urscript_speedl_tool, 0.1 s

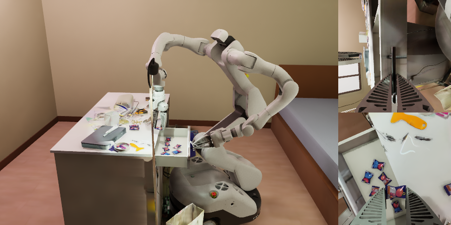R -63 732 1739, 0 100 -1, -89 0 45, 53. L 162 834 1684, -93 37 7, 37 93 -3, 9. Camera 896, 0 34 94, 100 0 0

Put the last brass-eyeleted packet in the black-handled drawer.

speedl(in_tool([-0.046, -0.030, -0.003, 0.00, 0.00, 0.00]), a=5) # right
rq_move(150) # right
speedl(in_tool([0.000, 0.000, 0.000, 0.00, 0.00, 0.00]), a=5) # left
rq_move(243) # left
